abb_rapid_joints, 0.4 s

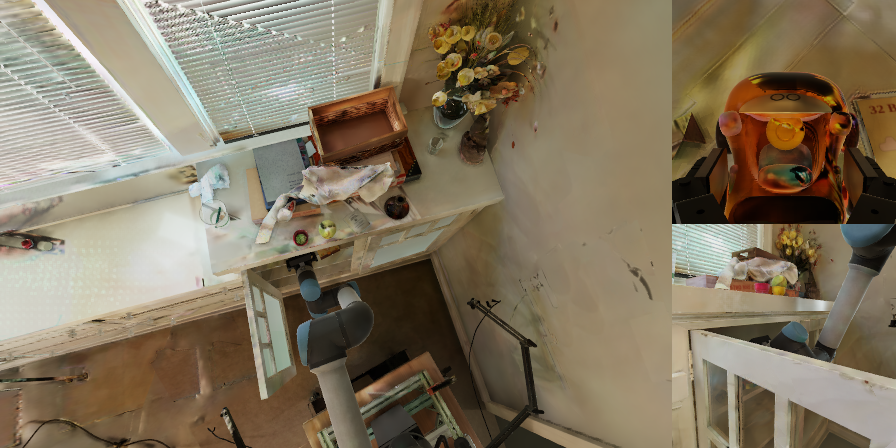R joints -190 4 66 -206 -89 -1, 817 -9 72, 71 -11 -69, -16 -99 0, 64. Camera 423 4 1649, 26 -14 -96, -49 -87 -1
MoveAbsJ [-190.2,3.7,66.3,-206.0,-89.1,-0.8], vmax, fine, tool0;
g_MoveTo 63.8;

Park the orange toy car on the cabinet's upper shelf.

MoveAbsJ [-190.2,9.0,53.3,-198.2,-89.1,-0.8], vmax, fine, tool0;
g_MoveTo 24.0;
